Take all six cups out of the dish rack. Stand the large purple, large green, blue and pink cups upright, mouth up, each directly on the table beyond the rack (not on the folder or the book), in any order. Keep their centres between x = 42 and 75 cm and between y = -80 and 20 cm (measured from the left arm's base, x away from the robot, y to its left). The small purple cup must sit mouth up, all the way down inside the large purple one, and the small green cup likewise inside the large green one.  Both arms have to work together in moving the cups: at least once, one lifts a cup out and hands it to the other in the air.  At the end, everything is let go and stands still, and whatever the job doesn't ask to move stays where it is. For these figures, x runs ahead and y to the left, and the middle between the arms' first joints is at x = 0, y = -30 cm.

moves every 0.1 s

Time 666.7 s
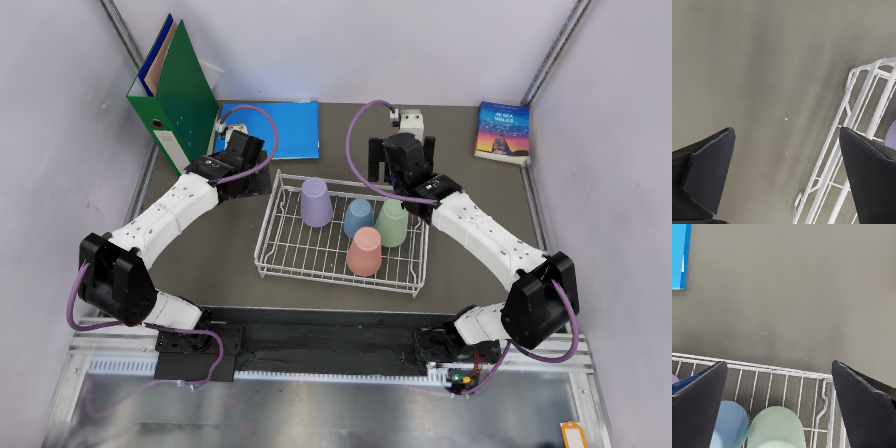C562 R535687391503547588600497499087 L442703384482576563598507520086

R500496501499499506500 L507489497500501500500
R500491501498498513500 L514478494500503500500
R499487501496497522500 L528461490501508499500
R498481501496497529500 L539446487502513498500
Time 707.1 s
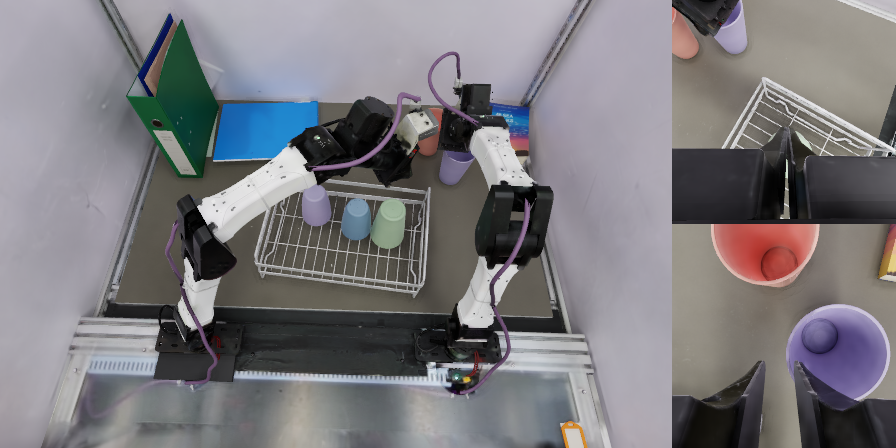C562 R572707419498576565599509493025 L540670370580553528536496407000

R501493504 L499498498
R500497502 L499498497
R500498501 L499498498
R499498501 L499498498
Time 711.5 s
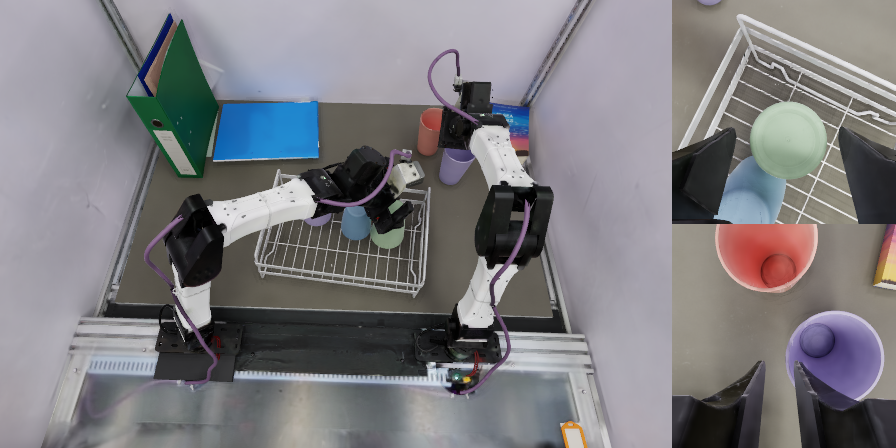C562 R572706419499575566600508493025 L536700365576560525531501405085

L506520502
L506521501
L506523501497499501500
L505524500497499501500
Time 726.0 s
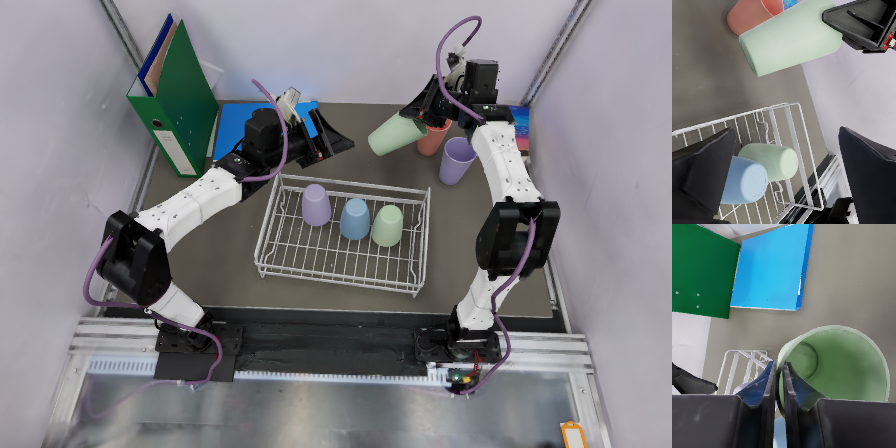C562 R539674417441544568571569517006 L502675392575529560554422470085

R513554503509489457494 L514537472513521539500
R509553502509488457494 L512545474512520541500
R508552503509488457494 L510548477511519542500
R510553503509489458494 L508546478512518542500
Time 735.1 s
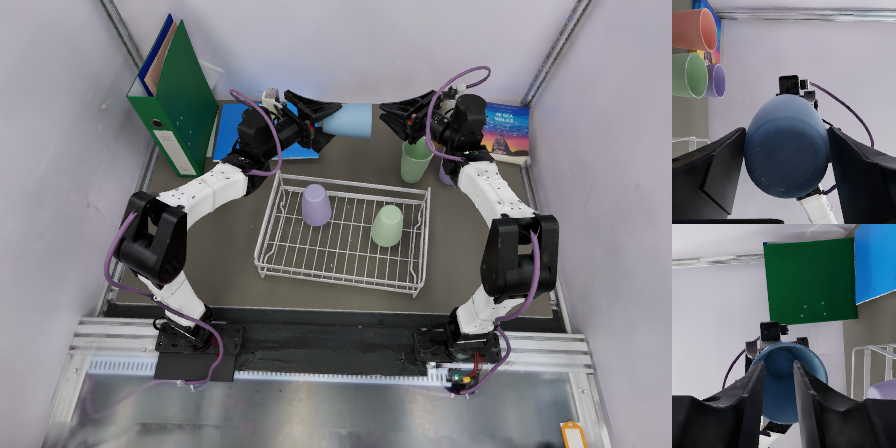C562 R526664409431509571505600492025 L500666407574504567502400504067

R502470492507501502500 L499495501
R501472492507501502500 L500495501
R500480495505500501500 L501496500
R500491499 L501496500
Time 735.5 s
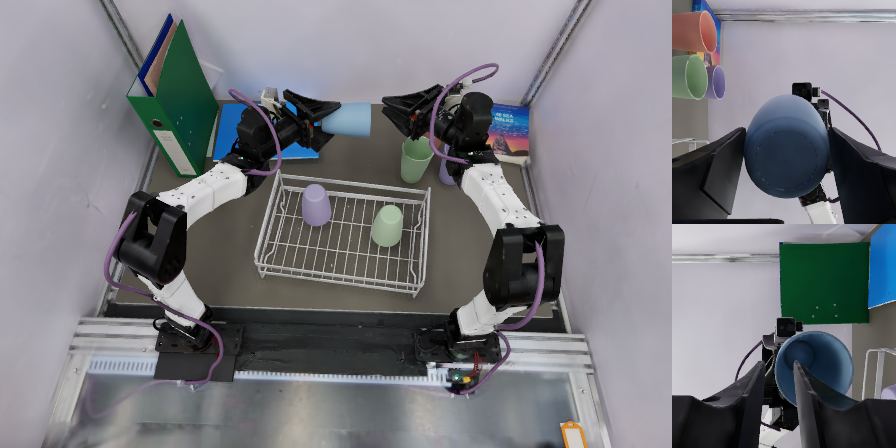C562 R526657407431504573504600498025 L500666407574504567502400504067

R499499502 L501496500
R499501502 L501496500
R499501502 L501498500
R499501502
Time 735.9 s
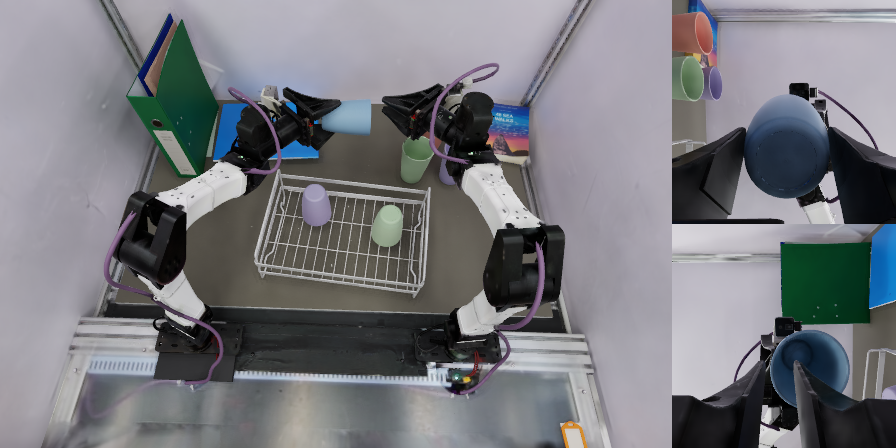C562 R526656407431503573503600499025 L500665407574503567501400503067

R499501502 L500502499
R499501502 L500502499
R499503502 L500502499
R499504502 L500502499
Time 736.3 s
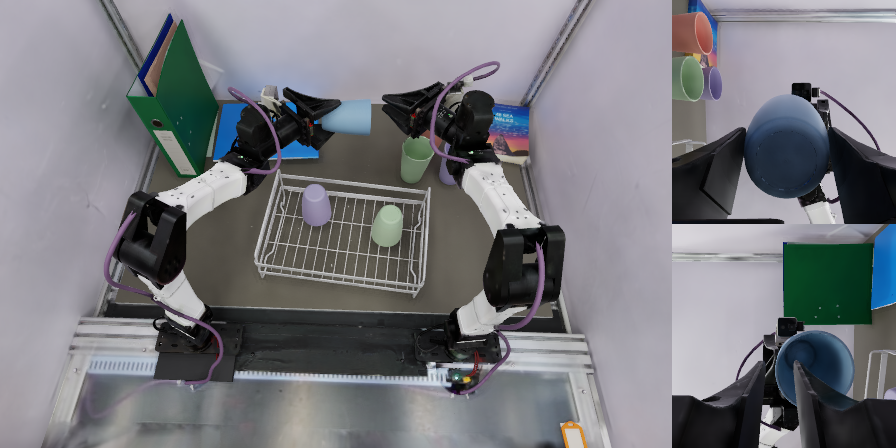C562 R526655407431503573503600500025 L500665407574503567501400503067

R499505502 L500502499
R500505502
R500504501
R500503500
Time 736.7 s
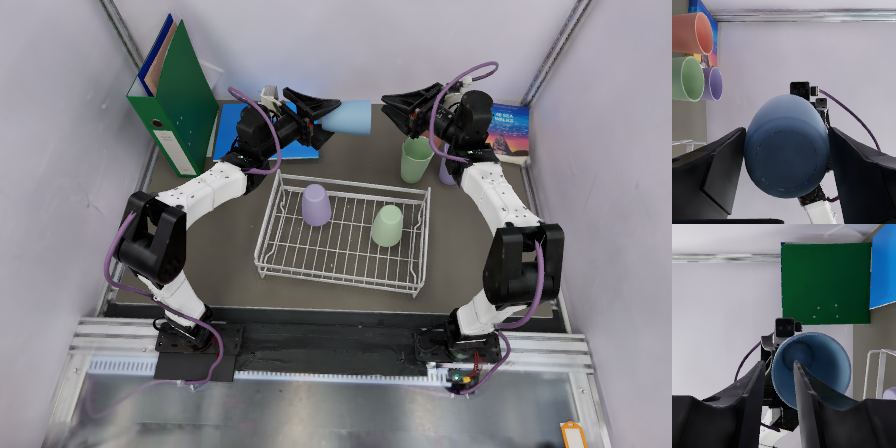C562 R526656407431503572503600499025 L500665407574503567501400503067

hold
hold
hold
R492499500500500500511
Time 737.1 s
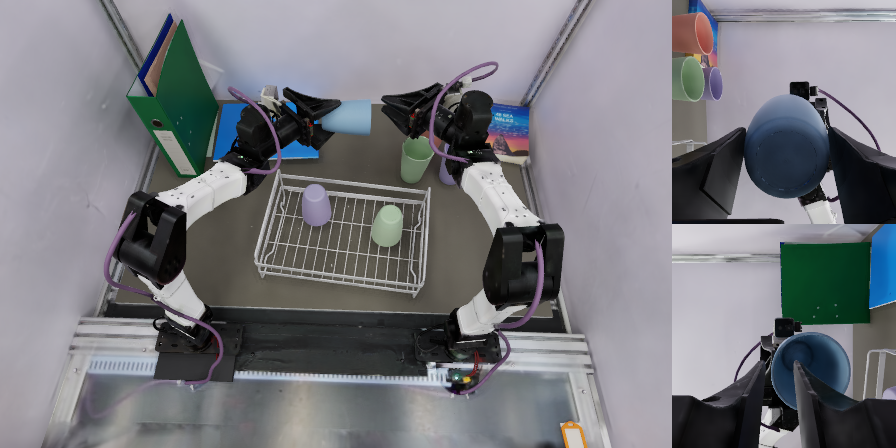C562 R526656407431504572503600498026 L500665407574503567501400503067

R485499500500500500511
R482498500500500500507
R483498501
R489499503
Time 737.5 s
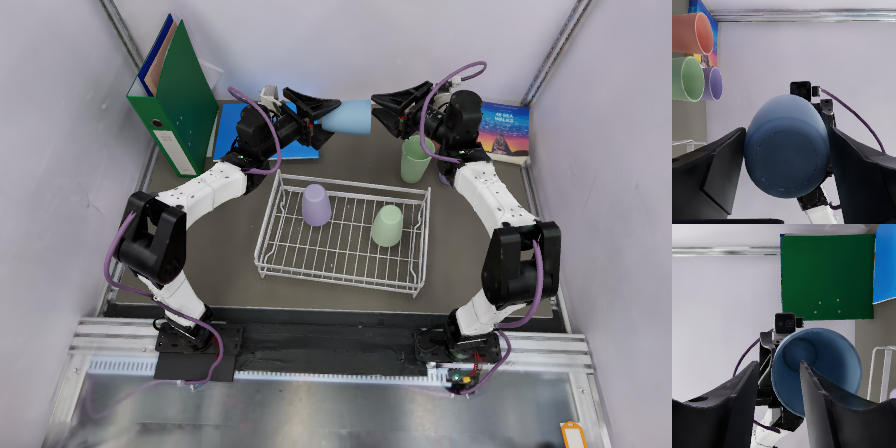C562 R520656406430504571504600498035 L500665407574503567501400503067

R492499504
R492499504
R492499503
R492498503
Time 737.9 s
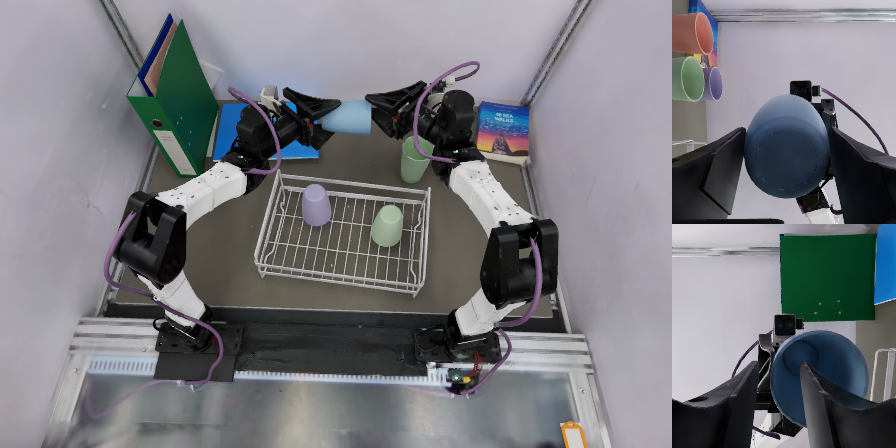C562 R517657407430504571504600498035 L500665407574503567501400503067

R493498502
R496498503
R498499503
R500499503
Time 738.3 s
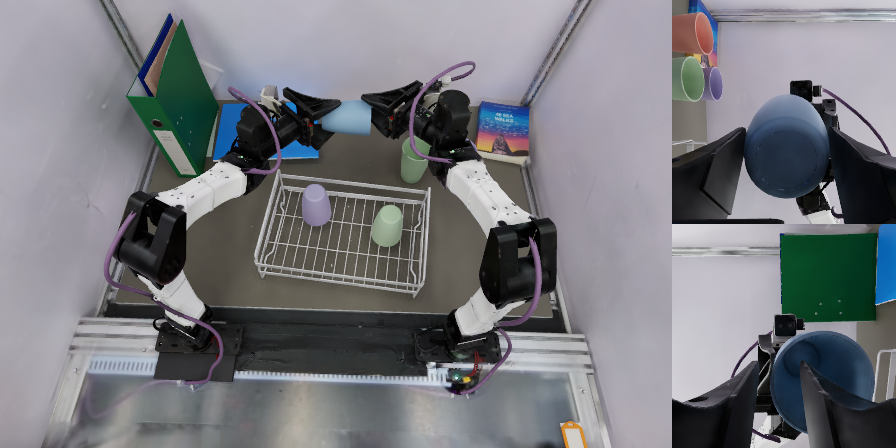C562 R515656407430504572504600498035 L500665407574503567501400503067

R501499502
R501498502
R501498501
R500498501
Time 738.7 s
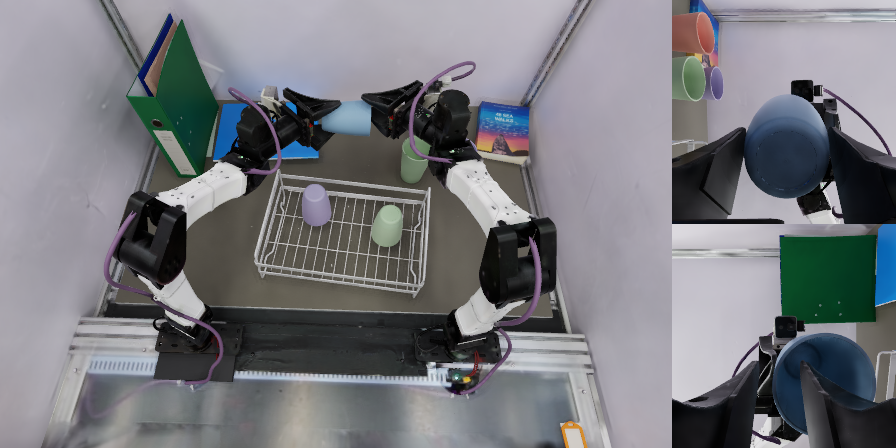C562 R515656407431504572504600498035 L500665407574503567502400503067

hold
hold
hold
hold
hold
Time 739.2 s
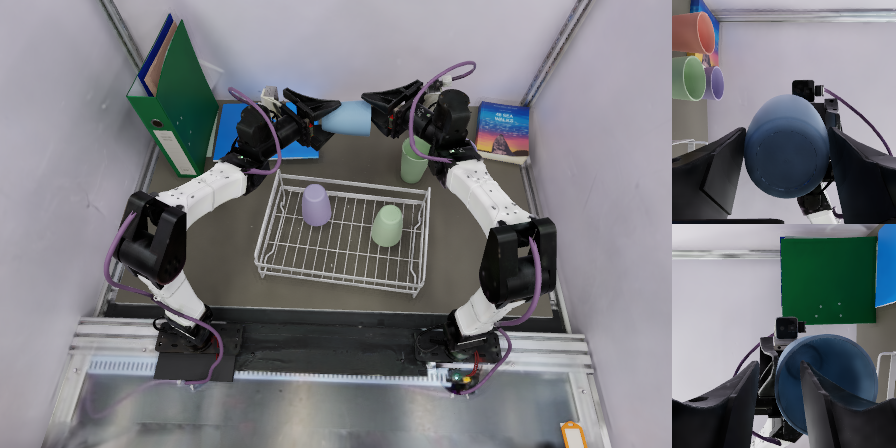C562 R515656408431504572504600498035 L500665407574503567502400503067

R500500500500500501465
R500500500500500501465
R500500500500500501478
R500498500502500500494
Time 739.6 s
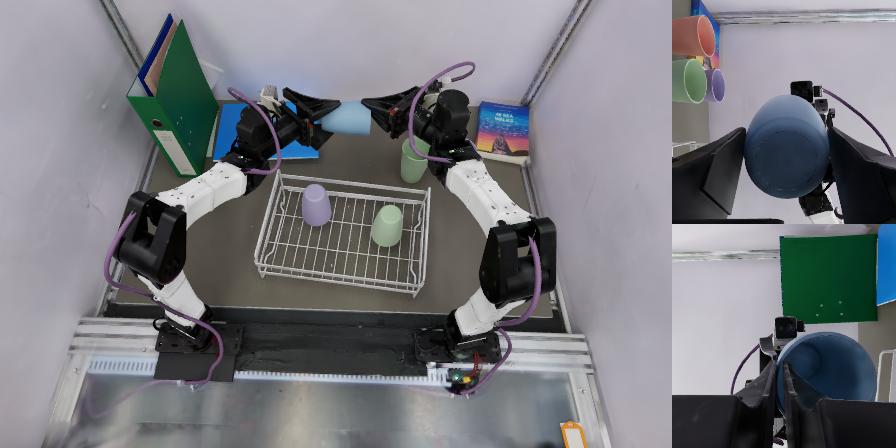C562 R515657408431505572503600496007 L500665408574503568502400502068

R500498500502500500494
R500498500502500500494
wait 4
L501500500499500499519
L501500500499500499519
L501500500499500499518
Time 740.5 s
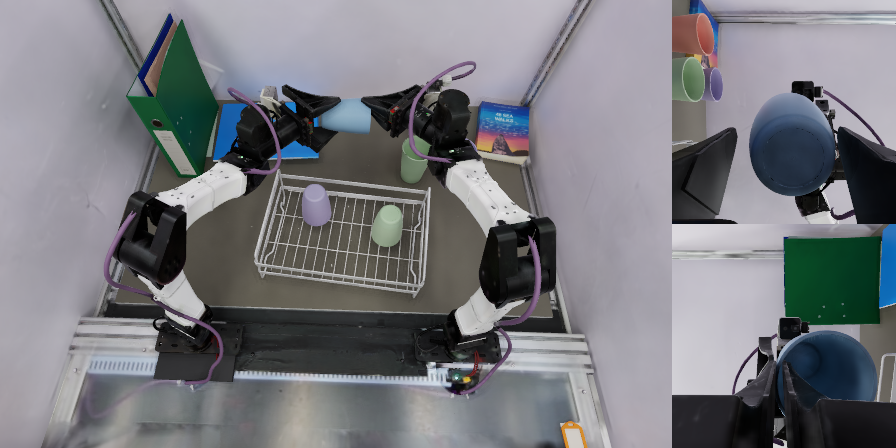C562 R515655408431502572502600500006 L500665408573503568501400504084

R500503499
R501506499
R501507499497500499494
R500507499497500499494
R513507499497500499494 L490500500
R526507499497500499494 L481500500
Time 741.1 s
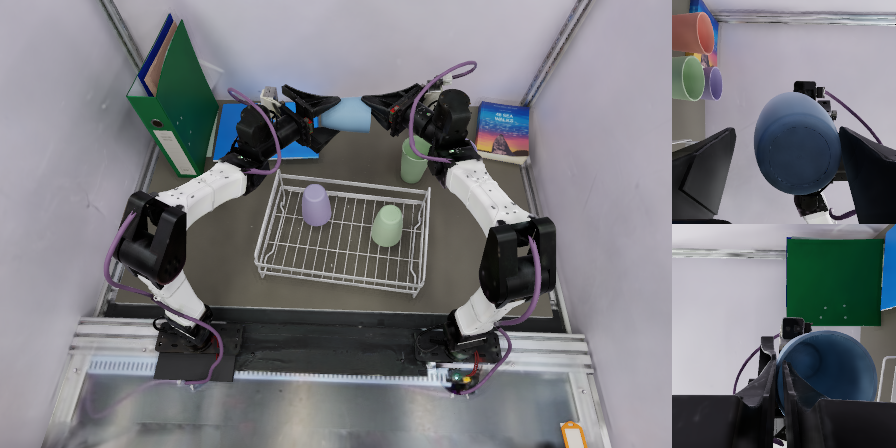C562 R515655408431502572503600500006 L499666408573504568501400505085

R534510510498499494494 L480503491503502506500
R537511520500498490494 L481502483505503511500
R526516528502496480494 L490503476509507520500
R513522532504493472494 L495508474510510527500
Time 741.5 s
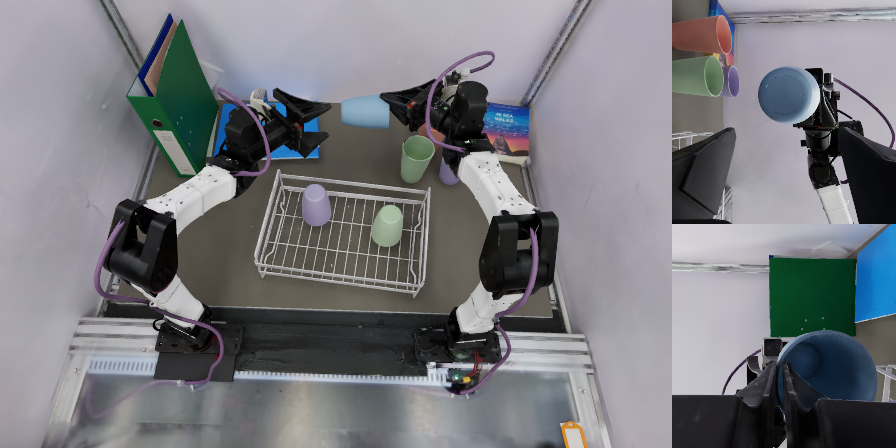C562 R526659416434509575514599500006 L494667404574509567511401501085

R505532530504491465494 L497519477510511532500
R502540527504491461494 L497525480510511535500
R502547524503491459494 L497524481511511536500
R502551523503492458494 L497521480512512537500
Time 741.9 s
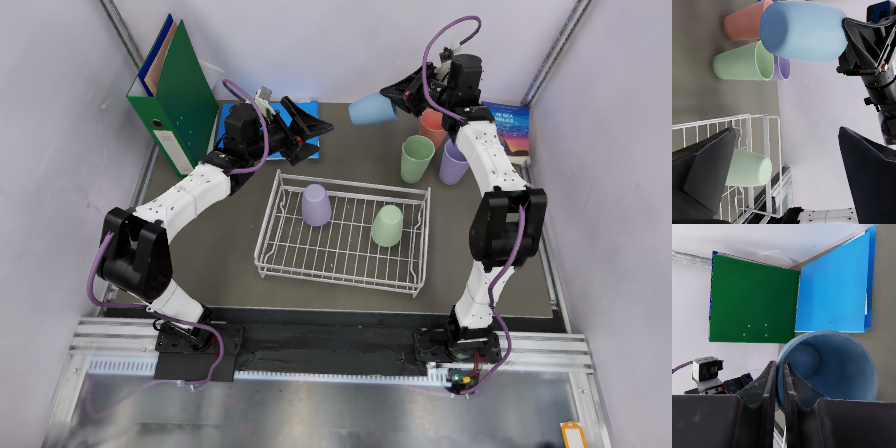C562 R528668427436528571547588507006 L492676399574528561541409492085

R500554521503492457494 L497518480512512537500
R499554519503493456494 L497519481512512537500
R501554518504494456494 L495521483512511537500
R502552517504494456494 L493523484512510538500
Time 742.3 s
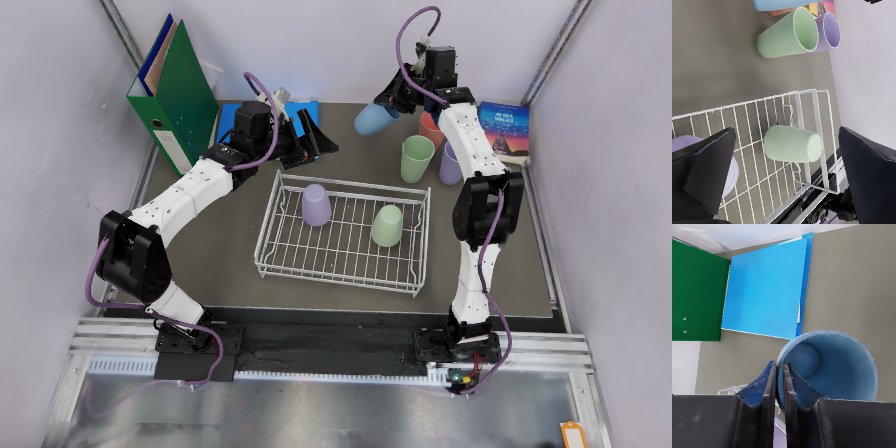C562 R525683435447550569577562514006 L493682393570545555566428476085

R505552516504494457494 L492523485512510538500
R506551517505495457494 L491523486512509538500
R508550514505495457494 L490524488512509538500
R508547513505496458494 L489526490512509539500
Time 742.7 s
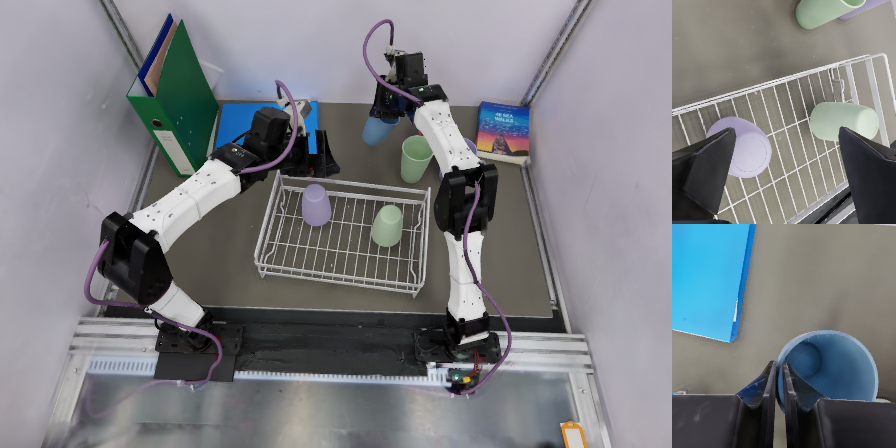C562 R524700440465565568594527522006 L492689387558560554581457460085

R509541510505497465494 L488525492511508538500
R510535509505498471494 L488526494511507537500
R511527506504499481494 L488527495509505532500
R511524506503500489494 L487527494507504527500
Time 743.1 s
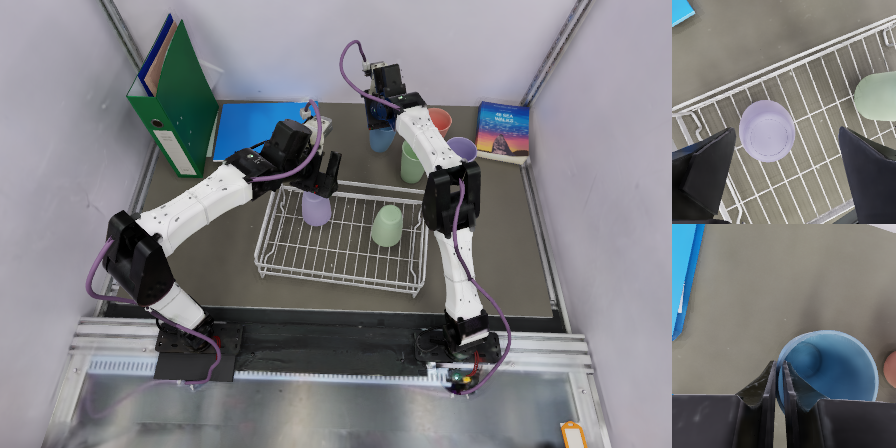C562 R524710442480570568596503526006 L491694383546569556585484450085

R509518505502501494494 L489520498505502518500
R506509504502501497494 L490517500502500513500
R504501505503501499494 L492512502500499508500
R503499504 L495509502500499506500
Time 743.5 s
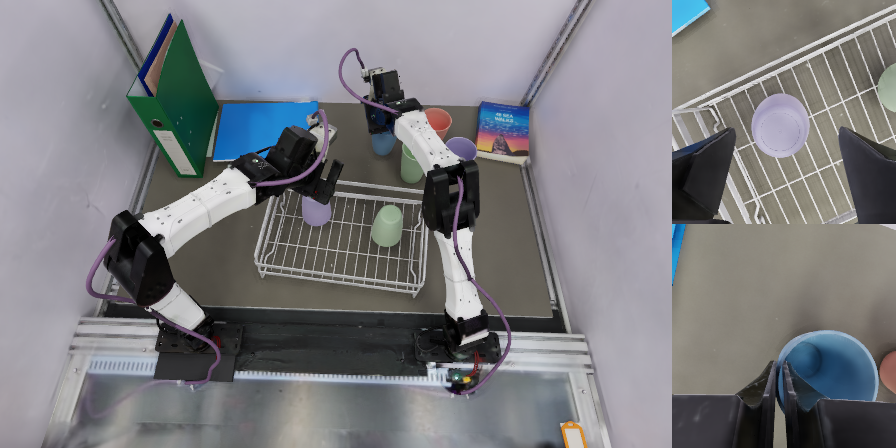C562 R526715442483571568596498527006 L489697382539571559585497448085

R503499502 L497508501500499505500
R503498502 L497508501499499504500
R503497501 L498508500499500503500
R502497501 L499507500
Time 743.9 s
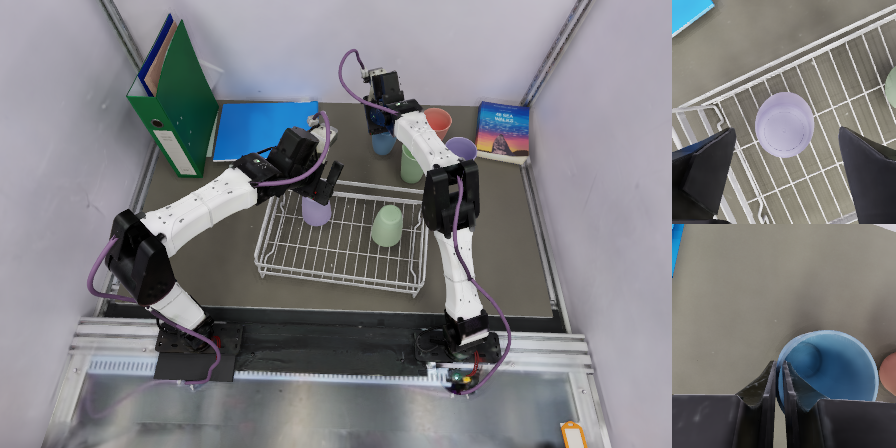C562 R526716443483570569596497526006 L488698382536572559585500448085

R502497500 L500504500
R502496500
R502496500
R502496500
R501496500
R501501500 L500511502
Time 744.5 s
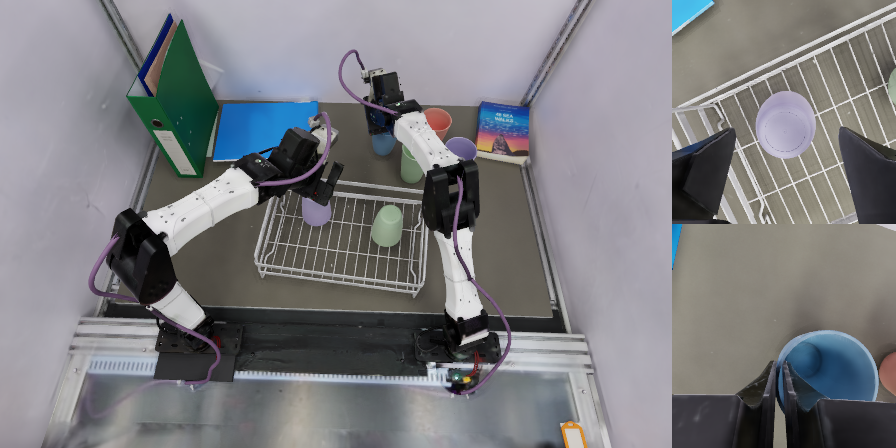C562 R526716443484570569597497526006 L488699382536573559585500448085

R501505500 L500520504
R501505500 L501519505
R501504501 L503517507
R500501502 L506511509503500497500
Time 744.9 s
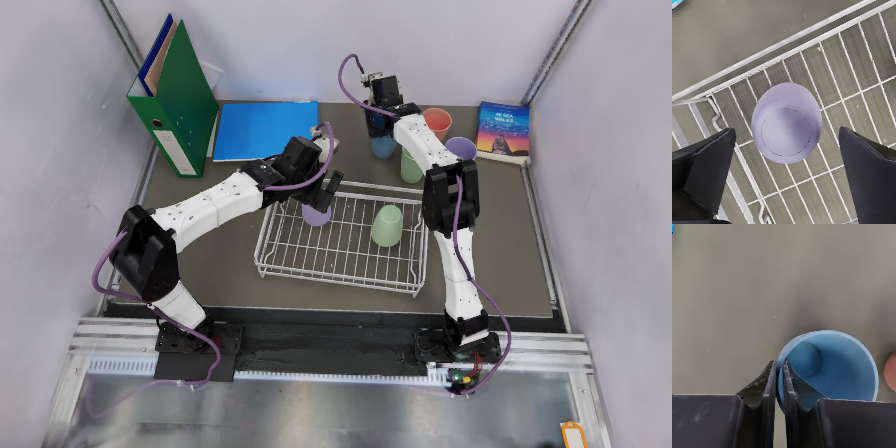C562 R526719442484571568596497526006 L487707381533575556585502447085

R500501502 L506508508504500496500
R500501502 L505508508503500496500
R500500502 L505506508503500496500
R500501500 L505505508503500497500
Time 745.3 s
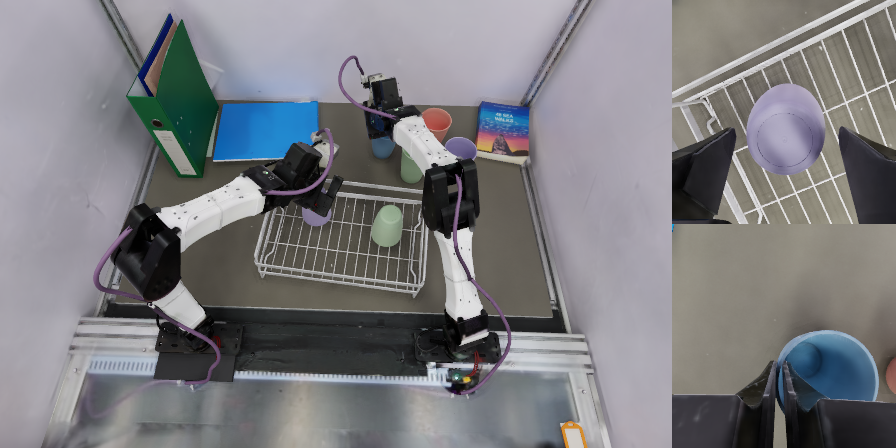C562 R526720443484570569597497526006 L488711382534575557585501447085

R500502499 L505504507503500497500
R501503499 L504504506503500497500
R501504498 L503505506503500497500
R501505497 L504504507503500497500
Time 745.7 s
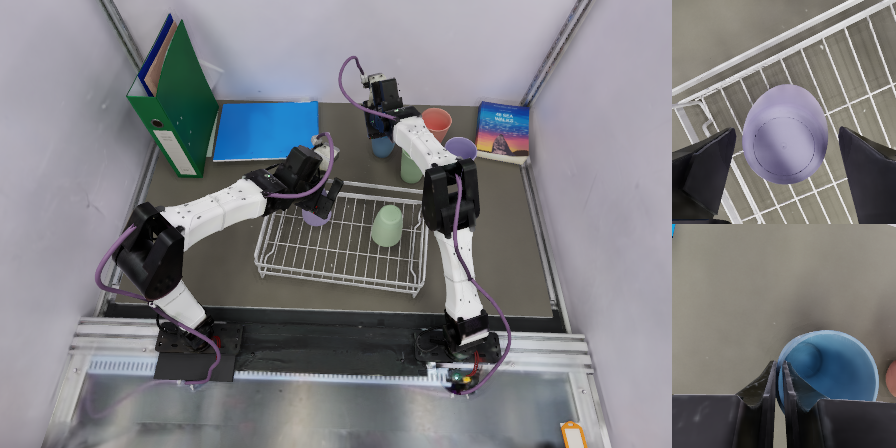C562 R526720443484569570597497526006 L488714382534575557585502447085

R501505497 L504501507503500497500
R501505496 L504498507503499497500
R501505496 L503496506503499497500
R500505496 L503496506503499497500
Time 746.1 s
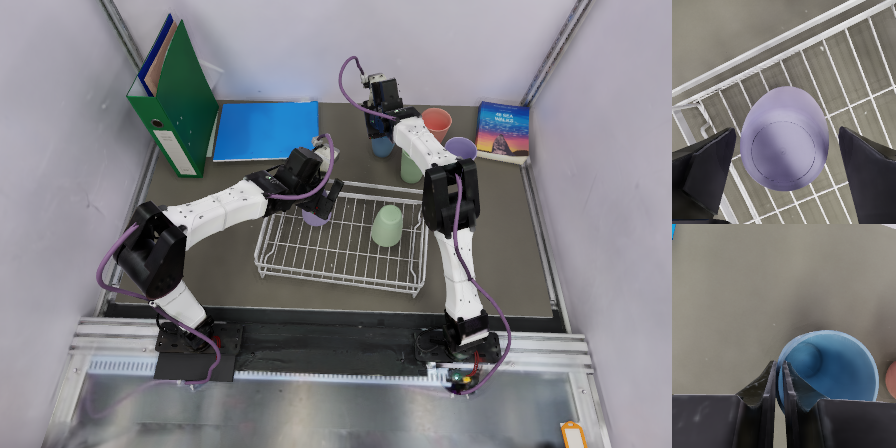C562 R526720444484569571597497526006 L488715382534575557585502447085

R501505496 L502496506502499497500
R501505496 L502496506502499497500
R500505496 L502496505502499497500
R500504496 L502497503
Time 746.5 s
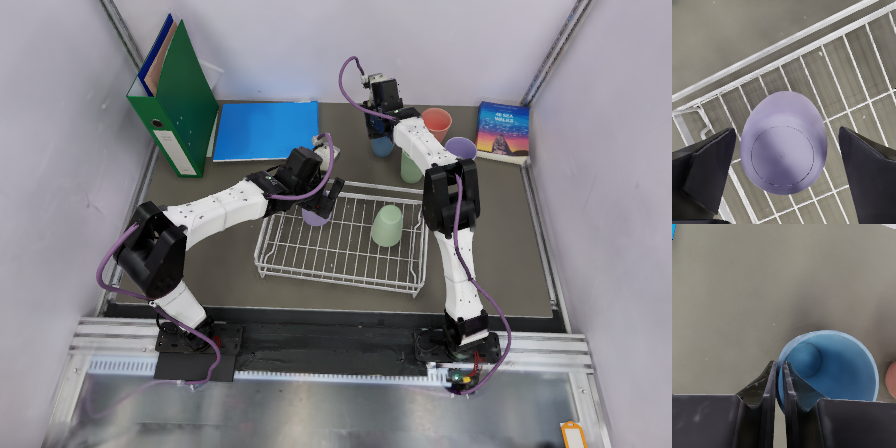C562 R526720444484568571597497526006 L489714383535573558585501447085

R500504496 L501498502
R500505496
R500504496
R500504496
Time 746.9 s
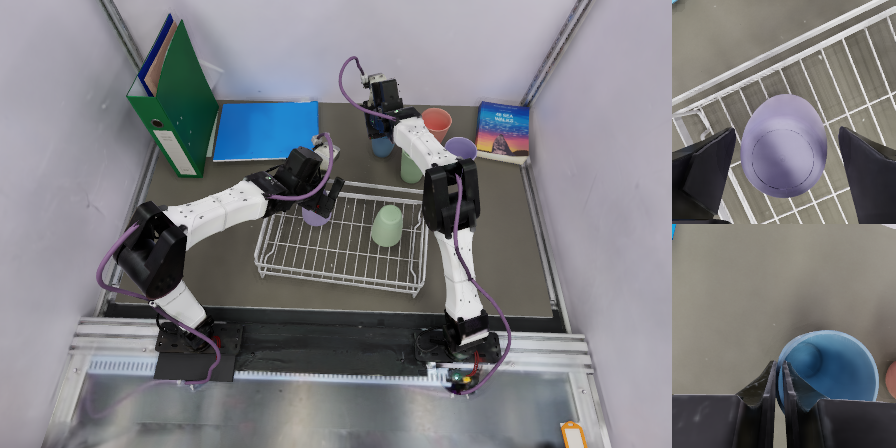C562 R526720444484568571597497526006 L489714383536572559585501448085

R500504496
R500504496
R500504496
R500504497497500500520 L500499499499500500460
R500504497497500500520 L500499499500501500460
R500492498498500500518 L498488497498501501460
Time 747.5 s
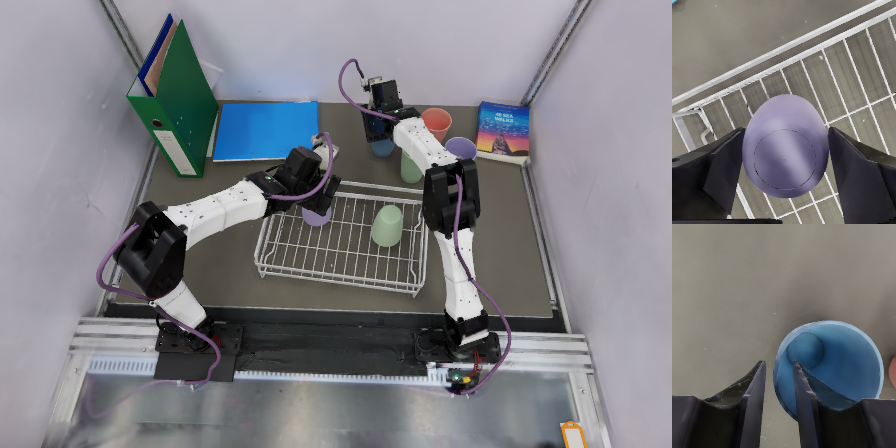C562 R527722441484573567596497526024 L489714383536572559585501448068

R498474505 L496476494497501502460
R497453507504501505500 L497452495497501502460
R497436510506502509500 L499430496499500500460
R499433504505503519500 L504423500499499493490
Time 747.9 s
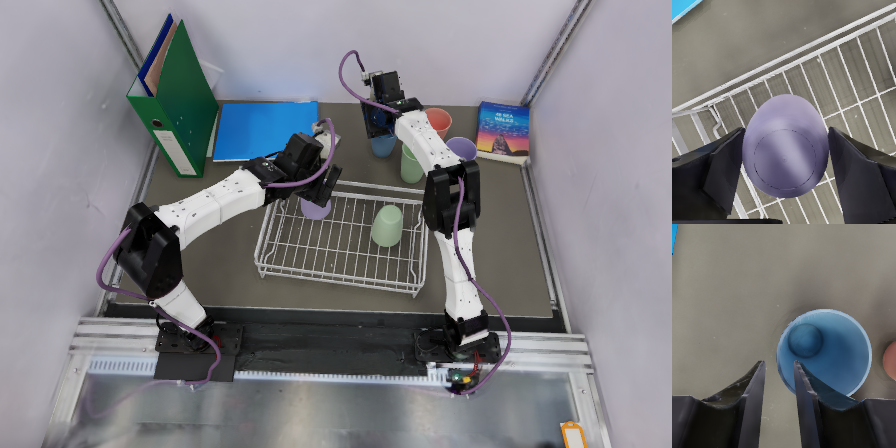C562 R526716439483574565596498527025 L489705384534574558585501448068

R501438496502505527500 L505430499497498487490
R505438489500506534500 L504448499493496477490
R505433486501507538500 L505459501490494470490
R500430484502507541500 L508463503489492463490
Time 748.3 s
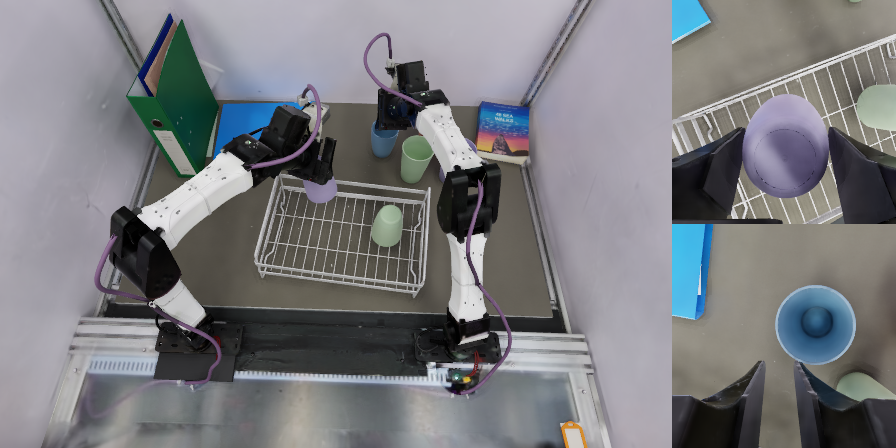C562 R530706435471573562596522519025 L490689387543570557587485453068

R495429484503506542500 L513460506491492459490
R493429485505506543500 L518456509493492456490
R493429486505505544500 L519456510493493456490
R495429485505505544500 L519454513494493455490
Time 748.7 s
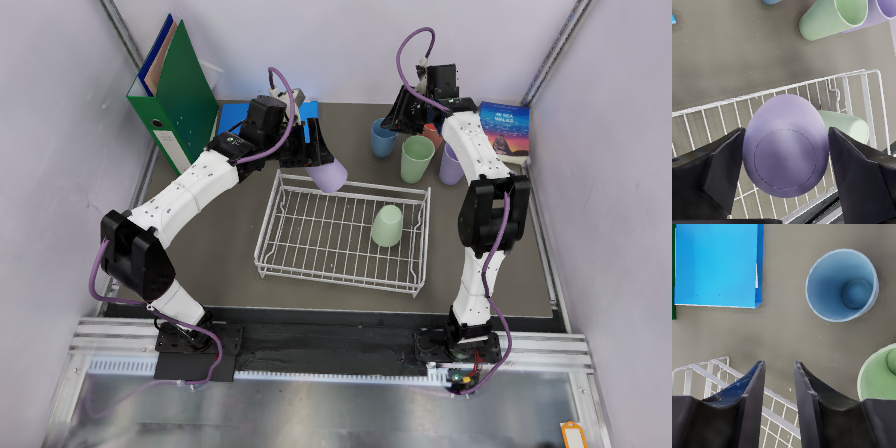C562 R533693424451561562580560506025 L491683392559557556579446471068

R495426486506505544500 L519453514494493455490
R495425484507505543500 L518452515495493454490
R495424482507505543500 L517449515496492454490
R494423481507505542500 L516448516497492454490
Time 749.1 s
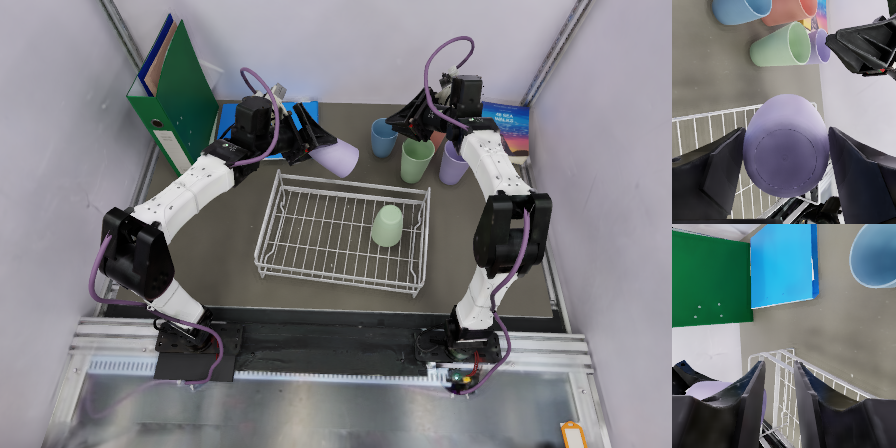C562 R533682416437542566552585495025 L494678397570539559556418489068

R495422480508505542500 L515448517497492454490
R493424481508505540500 L514451518497492455490
R492427480508504538500 L512457519497492457490
R486434485509503530500 L513471521496494465490
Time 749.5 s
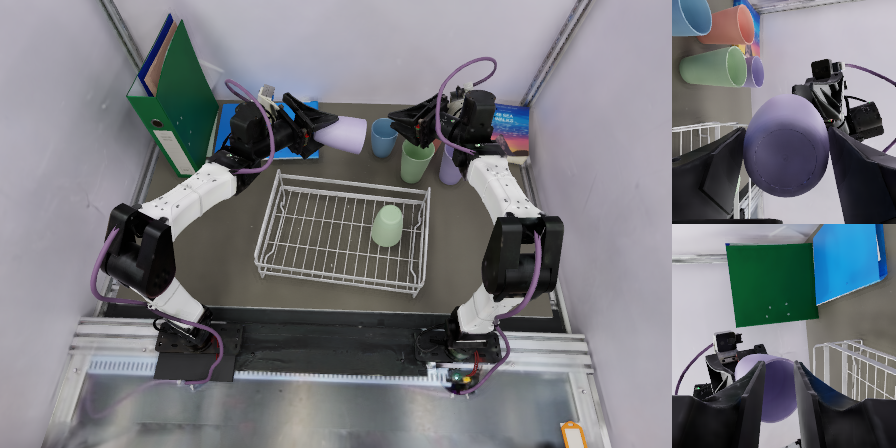C562 R532671409432524570523597489025 L497669402574518564525403498068

R481441488510502523500 L512482522496495473490
R485451495511501515500 L509485516499497482490
R487462498511500509500 L506485509501497489490
R494470502511502505500 L503483504504498493490
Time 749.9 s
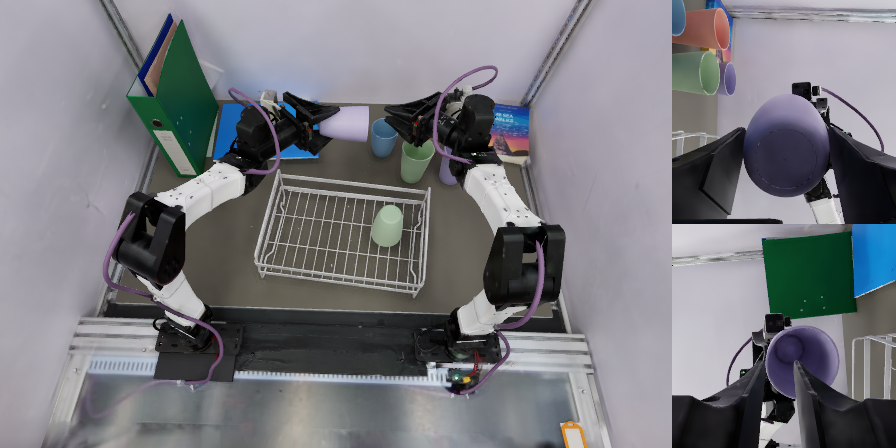C562 R528663406430511571505599490025 L499669407574508567505400507068

R498475503510502503500 L502484502505499495490
R498477503510502502500 L502487502505499497490
R497477502510502502500 L502490501504499498490
R498478502510502502500 L502492501503499499490
